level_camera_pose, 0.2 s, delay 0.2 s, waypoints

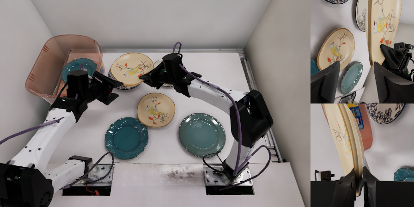R -56 643 494, -66 50 56, 38 87 -33, 8. L -167 638 430, 38 56 73, 42 -81 41, 57. Camera 854, 0 87 49, 100 0 0
R486661374434550556538587467008 L458659357538556573542419541057

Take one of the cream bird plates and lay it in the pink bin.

R486661374434550556538587467000 L463659368538554575525416548058
